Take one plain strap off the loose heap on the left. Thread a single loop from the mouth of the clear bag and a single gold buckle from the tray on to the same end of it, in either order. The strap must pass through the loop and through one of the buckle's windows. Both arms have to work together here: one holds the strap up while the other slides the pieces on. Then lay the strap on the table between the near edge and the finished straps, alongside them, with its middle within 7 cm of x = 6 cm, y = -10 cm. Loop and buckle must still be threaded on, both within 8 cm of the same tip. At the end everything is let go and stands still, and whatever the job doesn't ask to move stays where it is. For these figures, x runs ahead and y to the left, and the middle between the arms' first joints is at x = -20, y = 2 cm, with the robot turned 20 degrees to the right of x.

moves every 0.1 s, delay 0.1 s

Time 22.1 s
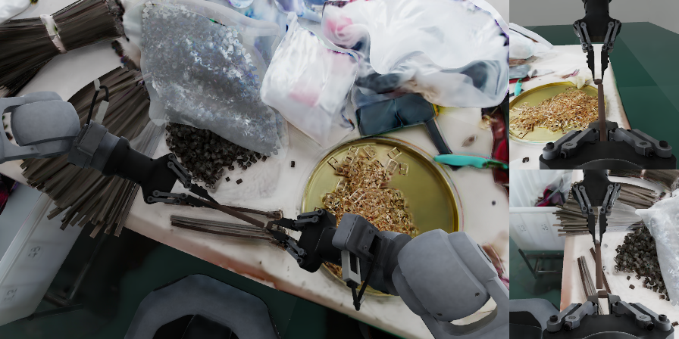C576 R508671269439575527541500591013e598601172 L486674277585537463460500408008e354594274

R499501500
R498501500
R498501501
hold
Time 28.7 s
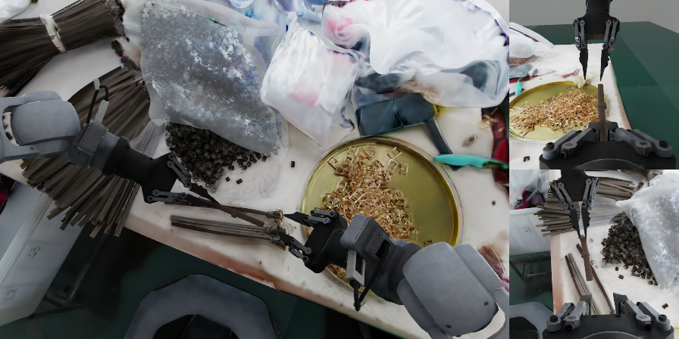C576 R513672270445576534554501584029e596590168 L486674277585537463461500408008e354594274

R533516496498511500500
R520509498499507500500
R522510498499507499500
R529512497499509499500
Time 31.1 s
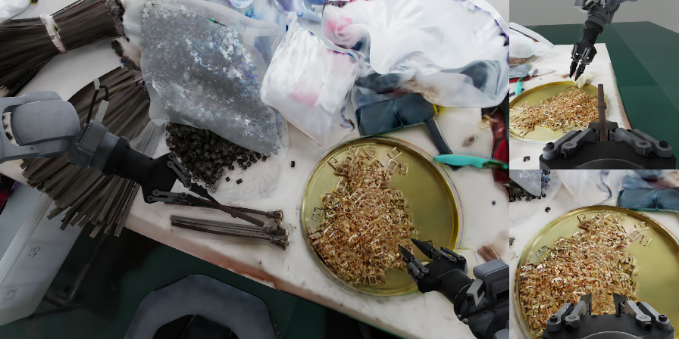C576 R577700264479582553594501535029e591610139 L486674277585537463461500408008e354594274

R533518493498509499500
R522513495499506499500
R517510496499504500500
R517510496499505500500
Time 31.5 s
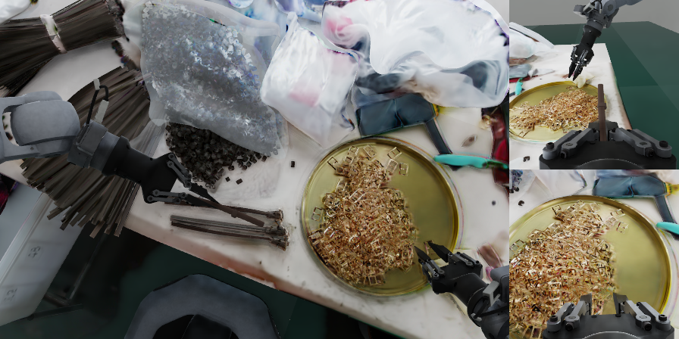C576 R586704263484583554596500527029e591610139 L486674277585537463461500408008e354594274

R517510496499505499500
R513509496499503500500
R511507497499502500500
R509506497499502500500
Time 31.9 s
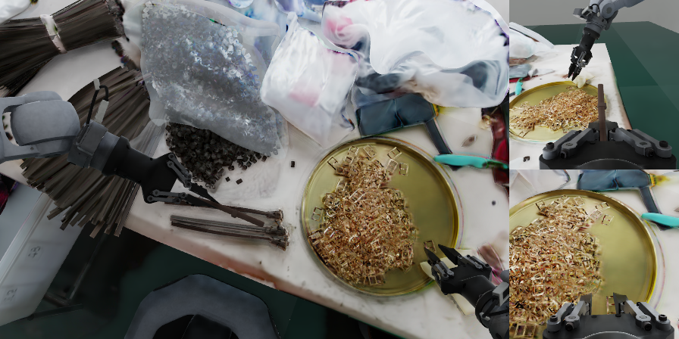C576 R592707262488583554598500522029e591610139 L486674277585537463461500408008e354594274

R506506497
R506506497499502500500
R506505497
R506505498499502500500
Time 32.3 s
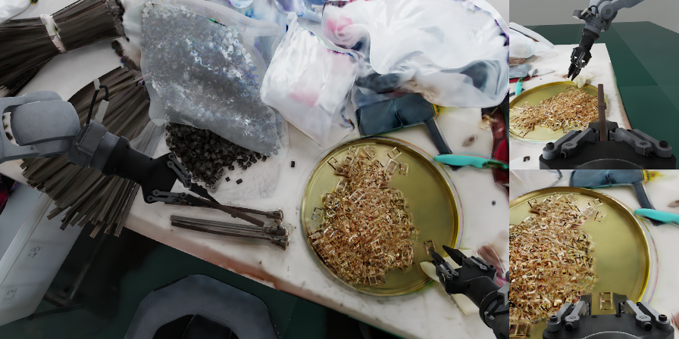C576 R595708262489583554598500520029e591609140 L486674277585537463461500408008e354594274

R506505498
R503504498
R501503497
R500503498
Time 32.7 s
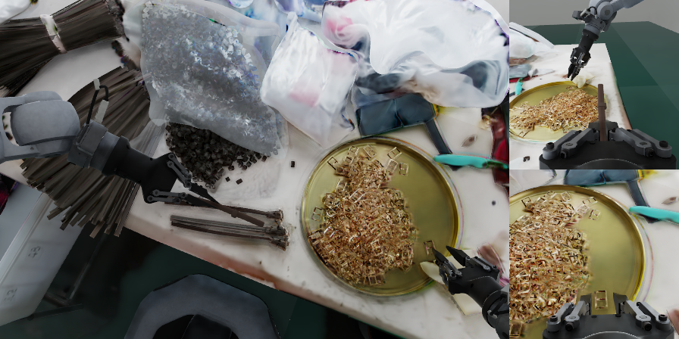C576 R597709262490583554598500518029e592609141 L486674277585537463461500408008e354594274

R500502498
R500502498
R500502498
R500502498
R500502498
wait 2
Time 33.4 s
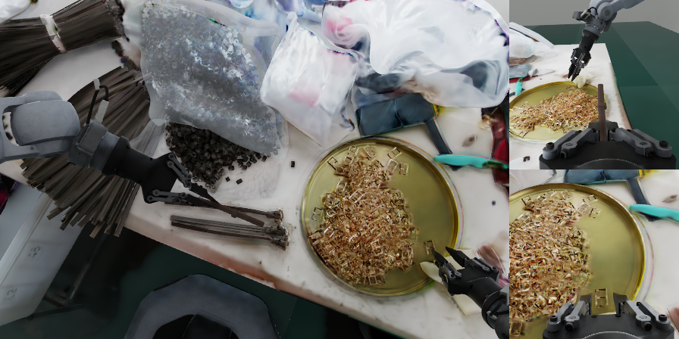C576 R597710261490584554598500518029e592609141 L486674277585537463461500408008e354594274

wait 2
R500502501
R500504501
R500506501500499499500
R500504501
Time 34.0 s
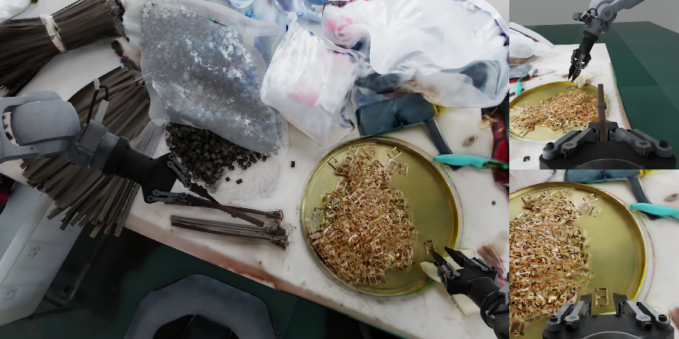C576 R596711262490584554598500519029e592608141 L486674277585537463461500408008e354594274

R500504501
R500504502
R500506501500499500500
R500503501
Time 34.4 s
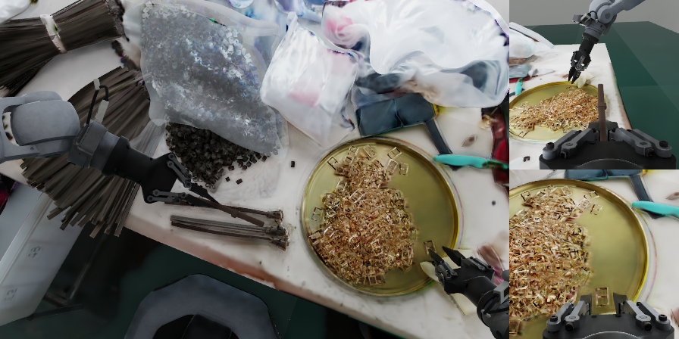C576 R596713262489584554598500520029e592607143 L486674277585537463461500408008e354594274

R500504500
R499504501500499500500
R500506501
R500503502
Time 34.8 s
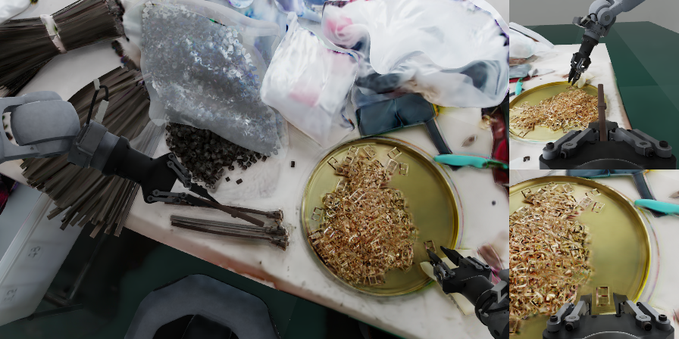C576 R596714262489584554598500521029e593607145 L486674277585537463461500408008e354594274

R500504501500499500500
R500505502
R500505501
R501504501
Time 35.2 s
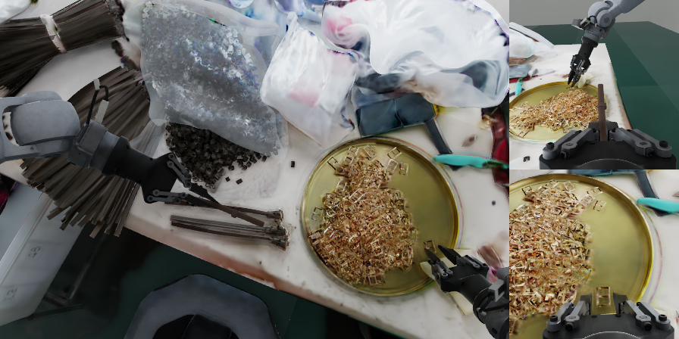C576 R596716263488584553598500522029e594606147 L486674277585537463461500408008e354594274

R501503501
R501504501
R500504501
R500504501
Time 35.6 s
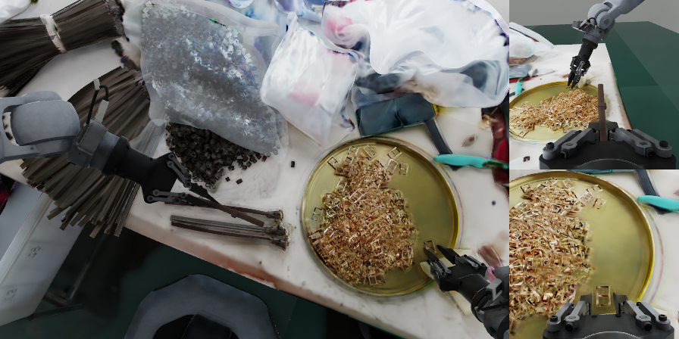C576 R596718263488584553598500522029e594605148 L486674277585537463461500408008e354594274

R500504501
R501503501
R500500500
R500500500
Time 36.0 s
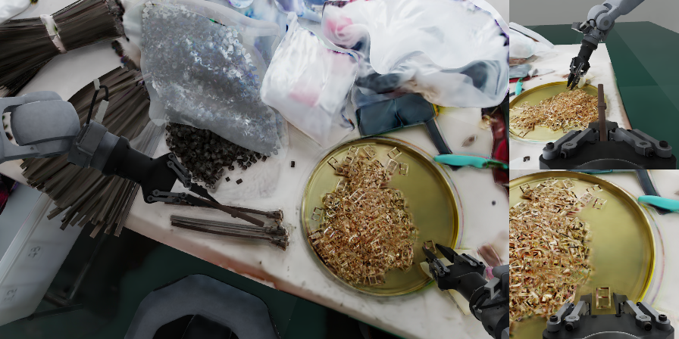C576 R596718264488583554598500522029e594605149 L486674277585537463461500408008e354594274

hold
hold
hold
R500500500500500500494
R500500500500500500494
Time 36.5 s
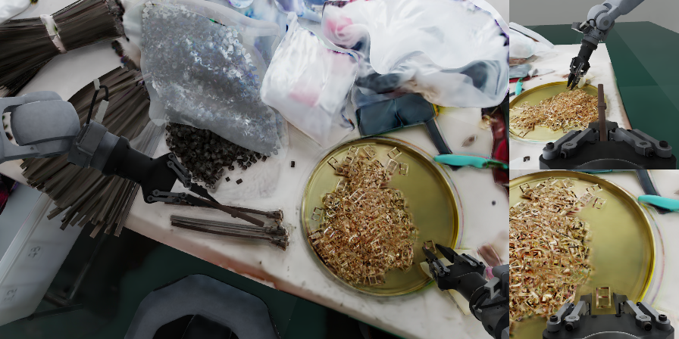C576 R596718263488584554598500522029e594605149 L486674277585537463461500408008e354594274

R500500500500500500488
R500500500500500500488
R501500500500500500488
R501500501501500500490
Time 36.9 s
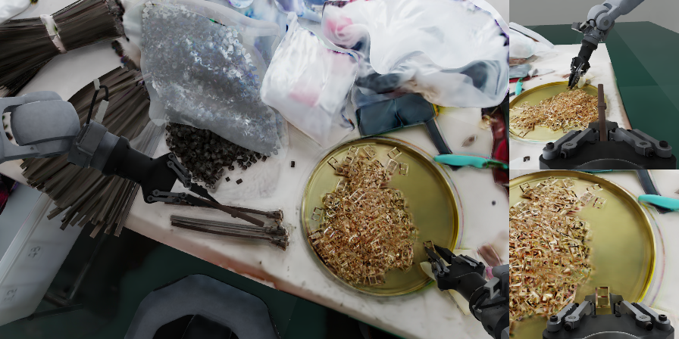C576 R596718263488584554598500522019e594605149 L486674277585537463461500408008e354594274

R500500501501500500494
R500500500500500500494
R500500500500500500494
R500500500500500500504
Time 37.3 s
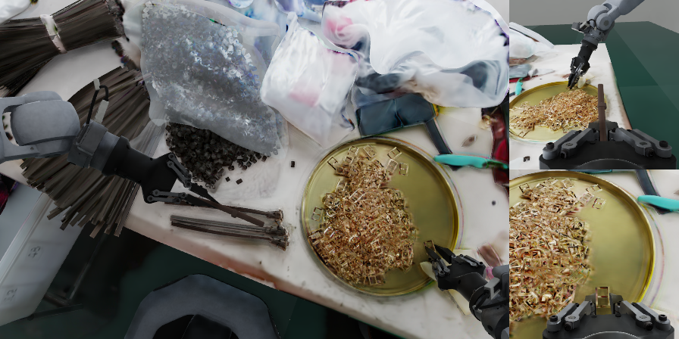C576 R596718264488583554598500522018e594605148 L486674277585537463461500408008e354594274

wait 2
R499485500
R499471500
R488462514505496503500
R476462522509492506500
R473471522509491506500
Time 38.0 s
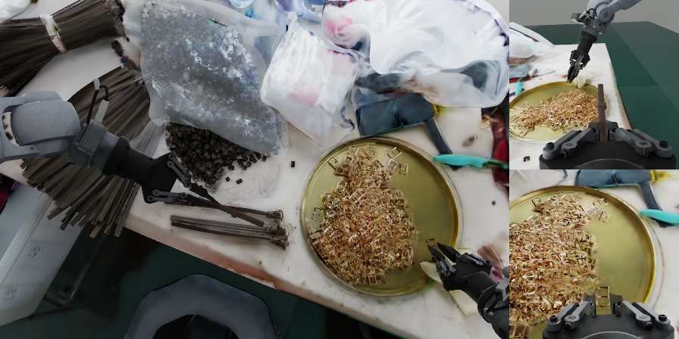C576 R592709265483582555597503526018e593607144 L486674277585537463461500408008e354594274

R474478521509492506500
R475482519508492506500
R475484517508492506500
R474483518508491506500
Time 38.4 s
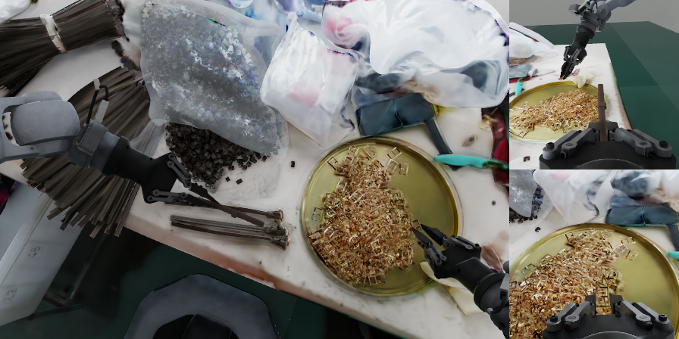C576 R580699274467571563592508539018e594605148 L486674277585537463461500408008e354594274

R475484517507492506500
R475484516507492506500e504501513
R473483513508491507500e503503512
R476484512508492506500
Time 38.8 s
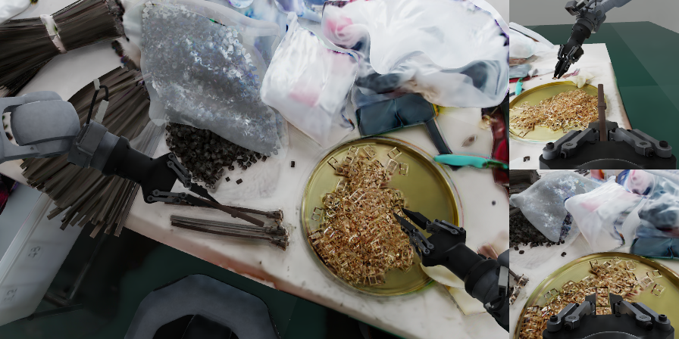C576 R568691280452559565585511552018e595604153 L486674277585537463461500408008e354594274

R475485508508492506500
R471483505509491507500
R476487503507492506500
R475487500507492506500
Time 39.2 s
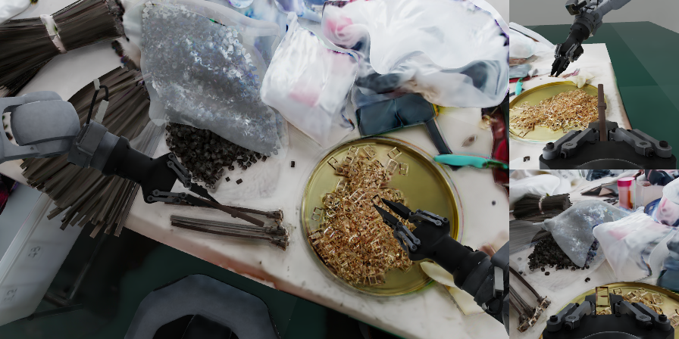C576 R557685282440547564577512563018e596604157 L486674277585537463461500408008e354594274

R471484498508491507500
R476487497507492506500
R476487493507492506500e501508502
R473485489508491507500e500509500
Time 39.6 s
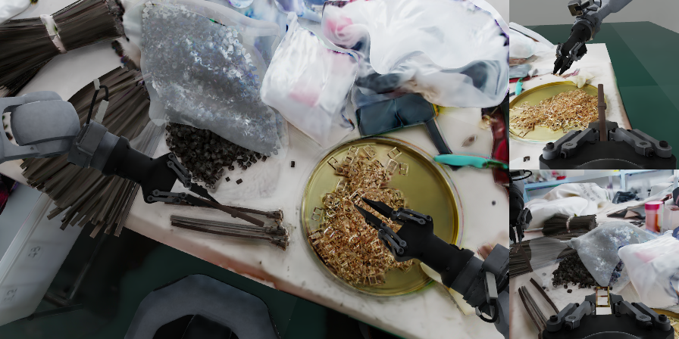C576 R546679281428534560567511573018e597605160 L486674277585537463461500408008e354594274

R475487490507492506500
R474487488507493506500
R471485484508492507500
R472487483507492506500
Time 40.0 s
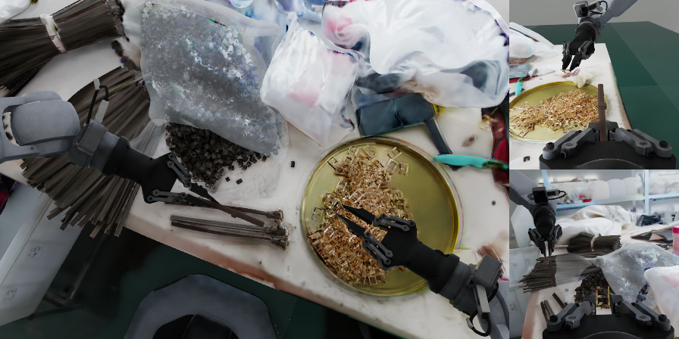C576 R537674276420522556558508581018e597607161 L486674277585537463461500408008e354594274

R473488484507492506500
R471486482508491507500
R473487483507491507500
R473489488506493506500e501511505
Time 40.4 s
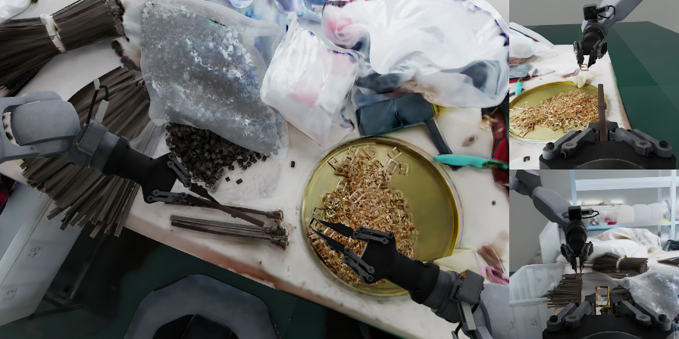C576 R525669268411507546546504589018e597609163 L486674277585537463461500408008e354594274

R474492493506494504500e501513505
R477493494505495504500
R486495497503497503500
R489498500
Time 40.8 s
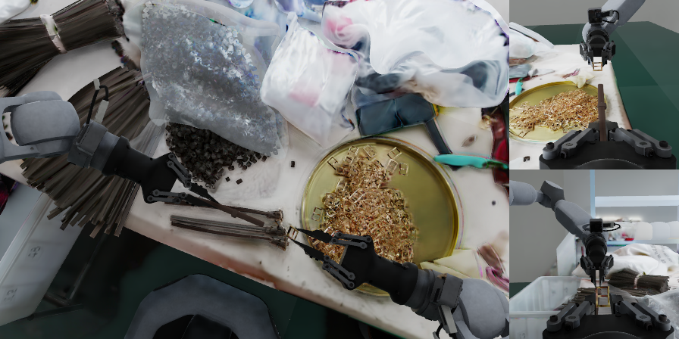C576 R516666265408500540540500592018e598611165 L486674277585537463461500408008e354594274

R489499504
R488500504
R490500503e500508499
R492499502e499509497
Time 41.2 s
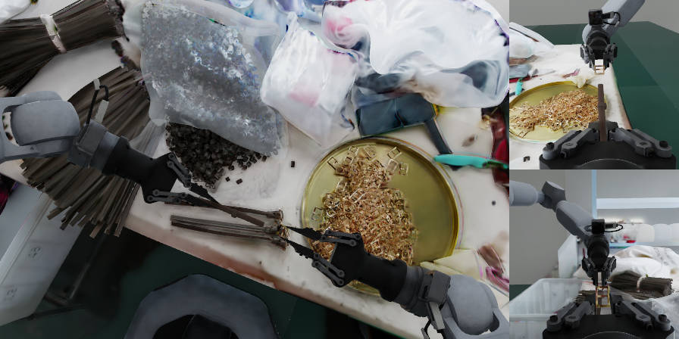C576 R512667266408500539539500592018e598613167 L486674277585537463461500408008e354594274

R495498503
R495499502
R494500502
R493500502
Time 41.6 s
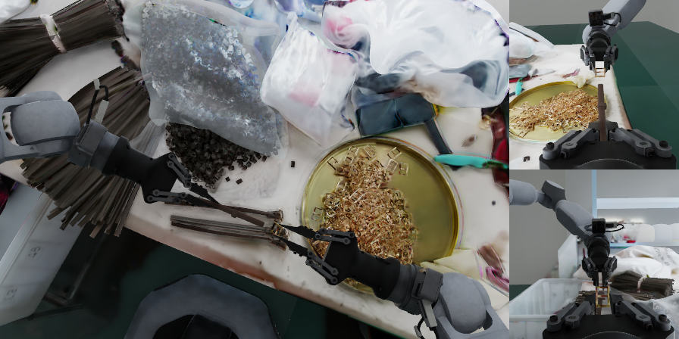C576 R510667267408500540540500592018e598614167 L486674277585537463461500408008e354594274

R496499502
R498499500e500504497
Re500504497
hold
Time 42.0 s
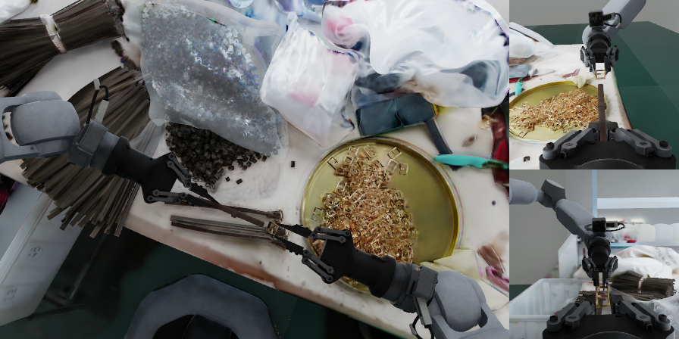C576 R509667268408500540540500592018e598615168 L486674277585537463461500408008e354594274

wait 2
R498500501
R497502503
R497503503
R497503502
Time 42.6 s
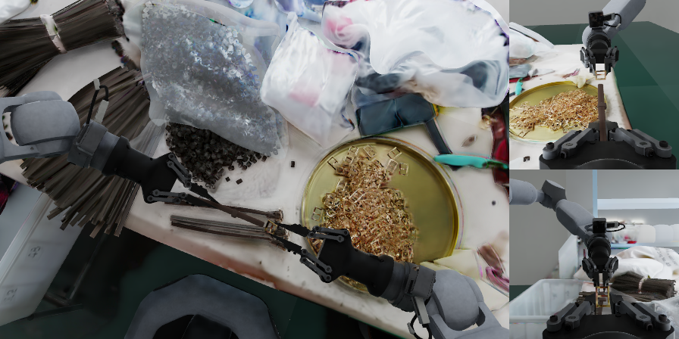C576 R508667268408499539539500592018e598616168 L486674277585537463461500408008e354594274

R496502502
R495501502
R494501502e499509499
R494502502e499510498
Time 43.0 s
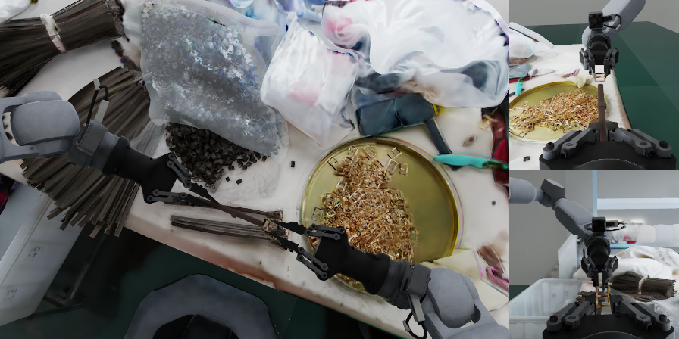C576 R507668269408499540540500592018e598617169 L486674277585537463461500408008e354594274

R495500503
R495501503
R494501503
R494501502
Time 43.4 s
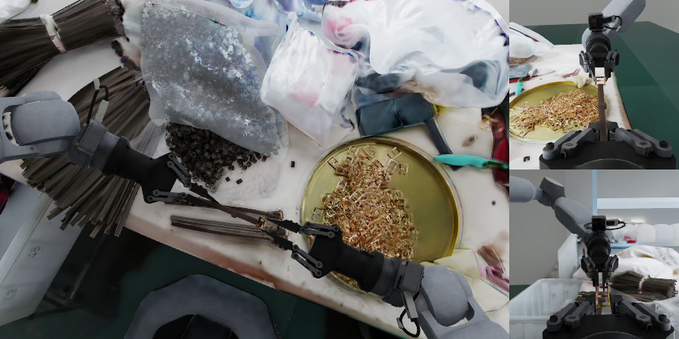C576 R504668270408499540540500592018e597619169 L486674277585537463461500408008e354594274

R494501502
R494501502
R494501502e499508499
R494501503e499509498
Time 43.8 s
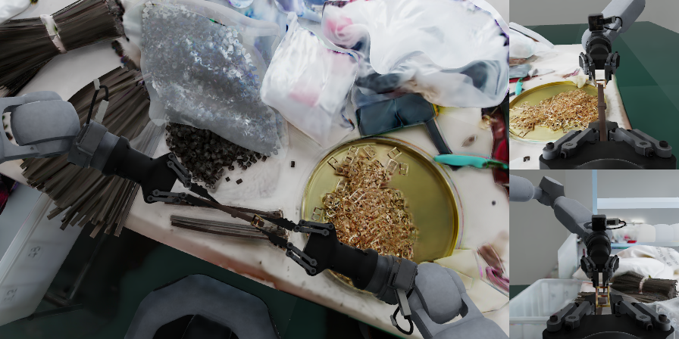C576 R502669271408500539539500592018e597620171 L486674277585537463461500408008e354594274

R495500503
R495501503
R495501502
R495501502
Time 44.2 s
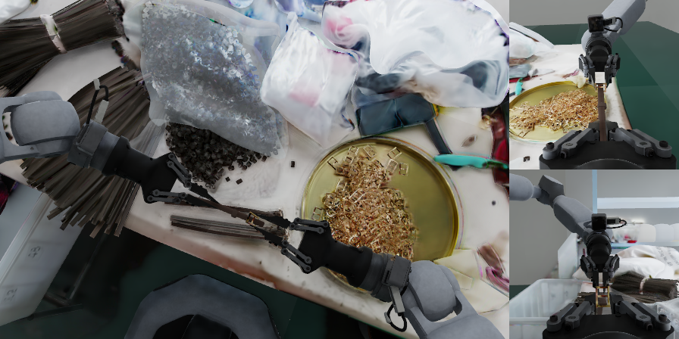C576 R500669272408499540540500592018e597622171 L486674277585537463461500408008e354594274

R494501502
R494501503
R494501502
R495501502e499509499
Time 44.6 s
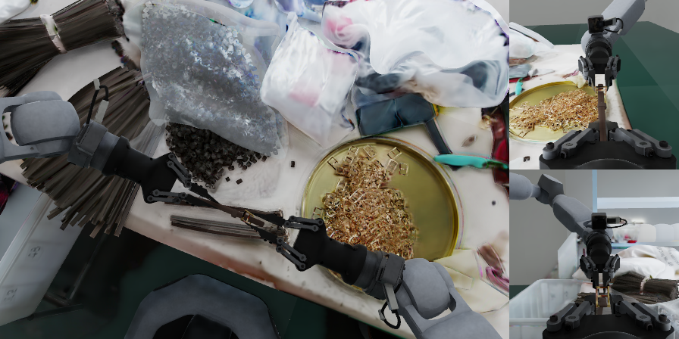C576 R498669273408499540540500592018e597623172 L486674277585537463461500408008e354594274

R494501502e498510499
R494500503
R497500502
hold
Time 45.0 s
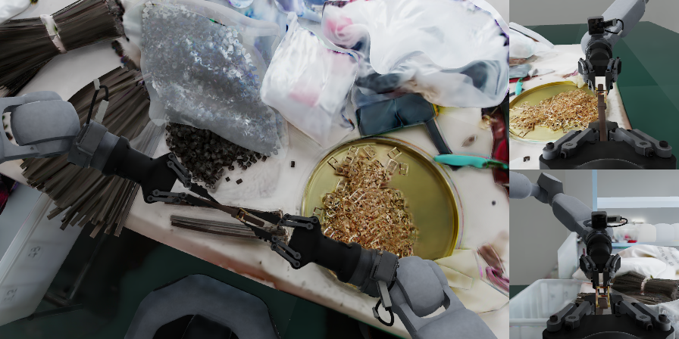C576 R496669273408499540540500592018e597625172 L486674277585537463461500408008e354594274

hold
hold
R500501500500500500515
R500501500500500500515
R500500500500500500511
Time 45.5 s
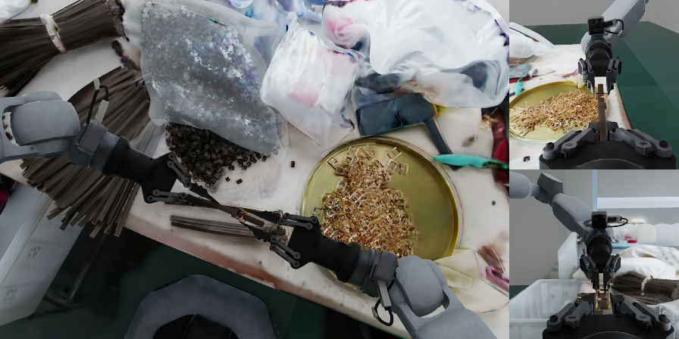C576 R496670273408499540540500592030e597625172 L486674277585537463461500408008e354594274

hold
hold
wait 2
R513498494
R527496488
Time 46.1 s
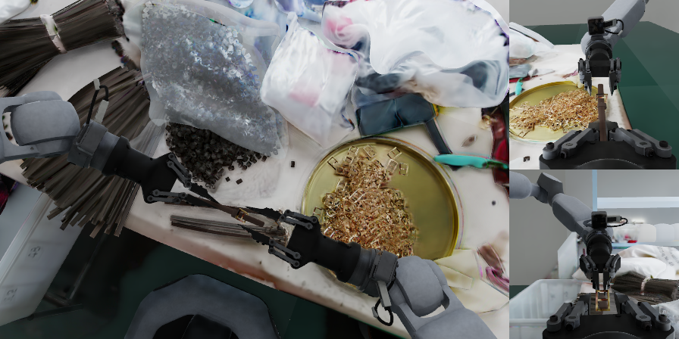C576 R497669272408499539539500592032e597624171 L486674277585537463461500408008e354594274

R536495488
R524496493
R523495492499504497500
R527493487498506496500e496487463
